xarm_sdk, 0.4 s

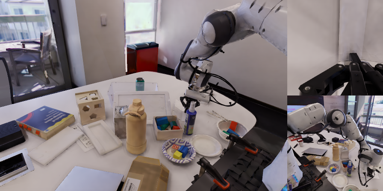R 576 -342 18, 16 12 -98, 79 58 20, 0. Camera 35 516 639, 65 -60 -47, -67 -75 2
arm.set_servo_cartesian([575.9, -342.4, 17.6, 168.4, 0.3, 126.4])
arm.set_gripper_position(3)

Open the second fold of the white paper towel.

arm.set_servo_cartesian([568.8, -352.8, 11.6, 168.1, -0.3, 124.9])
arm.set_gripper_position(1)
